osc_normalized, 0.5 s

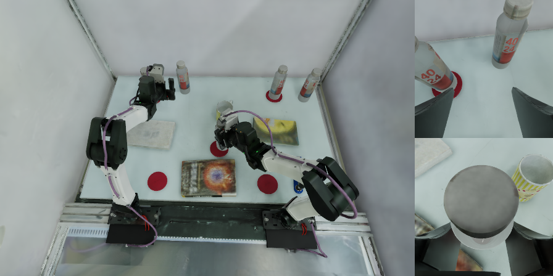R 322 -42 134, 72 58 -38, 64 -77 4, 58. L 553 231 151, 93 -12 -33, -13 -99 1, 87. Camera -175 -24 950, 50 5 -86, 4 -100 -3

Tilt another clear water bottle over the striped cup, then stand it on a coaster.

[-0.004, 0.003, -0.118, 0.002, 0.003, -0.006, 0.32, 0.000, 0.000, 0.000, 0.000, 0.000, 0.000, -1.00]
